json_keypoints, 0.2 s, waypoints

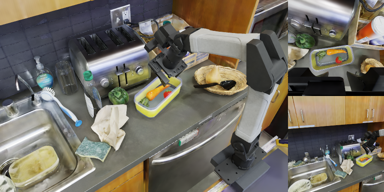R 371 23 154, 48 -10 -87, 10 -98 17, 64. Camera -169 530 799, 58 -41 -71, -58 -82 0
{"arm": {"points": [312.6, 34.3, 258.1, 366.3, 63.9, 146.7, 375.1, -18.4, 160.8]}}

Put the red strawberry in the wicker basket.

{"arm": {"points": [322.2, 39.0, 236.0, 359.1, 57.2, 115.6, 371.9, -23.5, 136.9]}}
